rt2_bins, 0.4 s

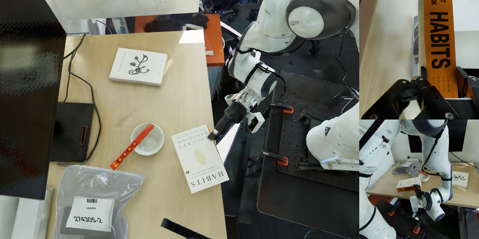R 406 85 98, 48 87 -8, 7 6 100, 45. Camera 451 376 950, 10 -37 -93, -97 -25 0

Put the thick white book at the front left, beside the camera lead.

0 121 164 126 126 128 141 229
